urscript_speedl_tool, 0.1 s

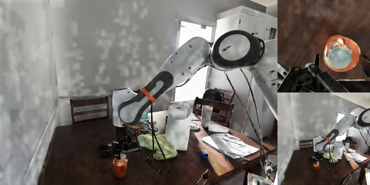R -71 454 624, 3 100 0, -44 1 -90, 72. Camera 572, 1 20 98, 100 -3 0

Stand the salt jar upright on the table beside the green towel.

speedl(in_tool([-0.005, -0.002, 0.027, 0.00, 0.00, 0.00]), a=5)
rq_move(46)
